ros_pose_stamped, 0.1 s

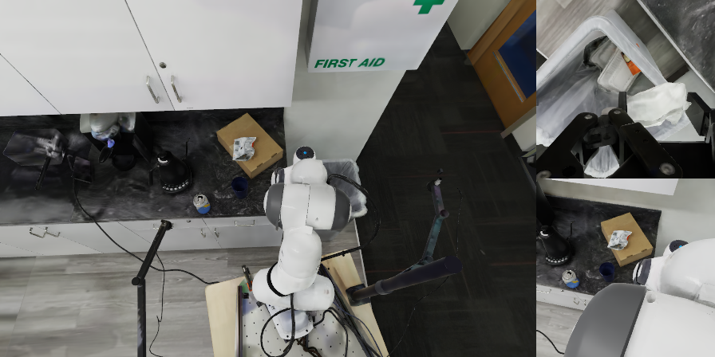R 477 -209 99, 9 -8 -99, 83 56 2, 57. Camera -60 96 1356, 43 -11 -90, -25 -97 0
pose: {position: {x: 0.4774, y: -0.2086, z: 0.0987}, orientation: {x: 0.466, y: 0.882, z: -0.017, w: 0.058}}
gripper: {position: 0.0569}

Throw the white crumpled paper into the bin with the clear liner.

pose: {position: {x: 0.4853, y: -0.2554, z: 0.0837}, orientation: {x: 0.459, y: 0.887, z: -0.018, w: 0.055}}
gripper: {position: 0.0165}
